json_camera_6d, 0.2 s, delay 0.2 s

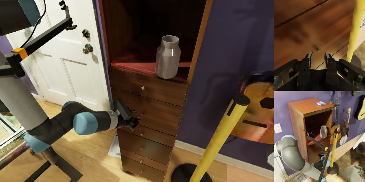R -6 117 783, 61 2 79, 54 72 -44, 29. Camera 418, -1 -74 -67
{"arm": {"position": [-0.006, 0.117, 0.783], "rotation": [0.581, -0.693, -0.426, 0.539, 0.720, -0.436], "gripper": 0.029}}

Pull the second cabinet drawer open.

{"arm": {"position": [0.005, 0.118, 0.793], "rotation": [0.580, -0.695, -0.426, 0.539, 0.719, -0.440], "gripper": 0.029}}
